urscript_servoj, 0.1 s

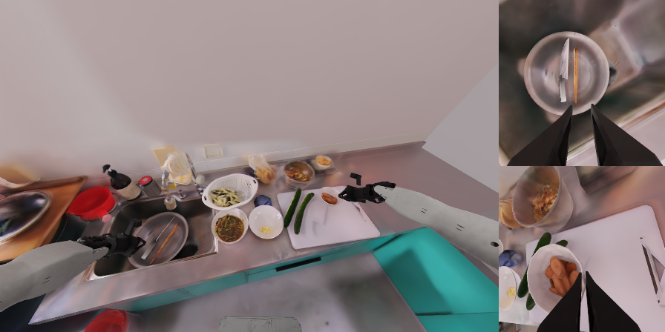R joints -39 -67 63 85 -103 -34 -10, 629 -418 329, 49 28 -82, -2 -94 -33, 6. L joints 22 87 -69 -92 74 17 7, 413 574 245, 41 -13 -91, -30 -95 0, 29. Torso joints -205. Base. Camera 153 61 998, 72 1 -69, 1 -100 0
servoj([-0.6852, -1.1734, 1.0923, 1.4867, -1.7998, -0.5976, -0.1691]) # right
rq_move(237) # right
servoj([0.3773, 1.5200, -1.2023, -1.6101, 1.2923, 0.3022, 0.1247]) # left
rq_move(174) # left
set_torso([-0.205])
set_base([0.000, 0.000, 0.0000])

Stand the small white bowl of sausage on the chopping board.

servoj([-0.7013, -1.1533, 1.0858, 1.4144, -1.8004, -0.6050, -0.1474]) # right
rq_move(255) # right
rq_move(171) # left
set_base([0.000, 0.000, 0.0005])
